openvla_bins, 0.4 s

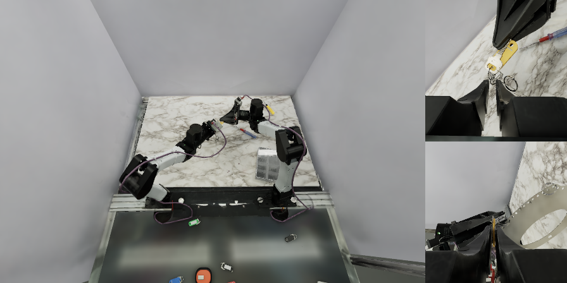R 54 -126 929, -98 -12 15, 10 35 93, 3. L -4 -88 928, 57 -60 56, 68 73 8, 9. Camera 952, 0 -50 -87

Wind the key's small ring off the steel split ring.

128 128 128 128 128 128 0 128 129 128 135 122 113 26
